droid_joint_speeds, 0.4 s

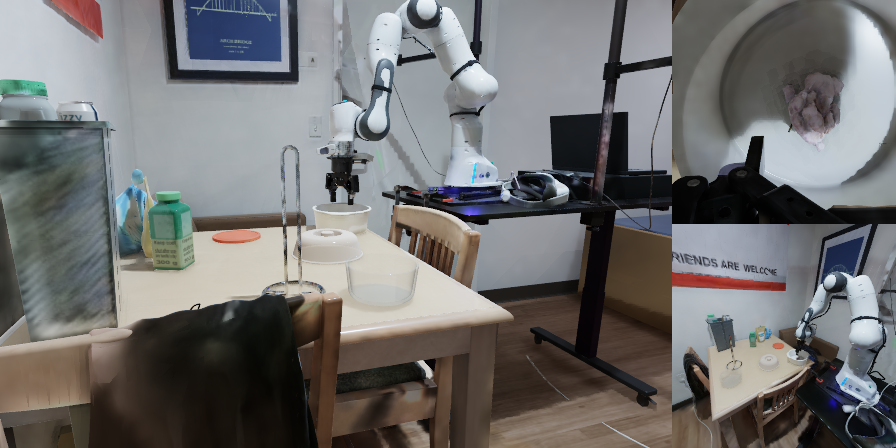R joints -7 29 0 -139 1 168 -30, 470 -55 99, 0 0 -100, -36 93 0, 88. Camera 985 1309 328, -33 -92 -20, -94 34 0

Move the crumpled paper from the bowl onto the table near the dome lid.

[0.00, 0.26, 0.00, 0.11, 0.00, 0.14, 0.00, 0.00]
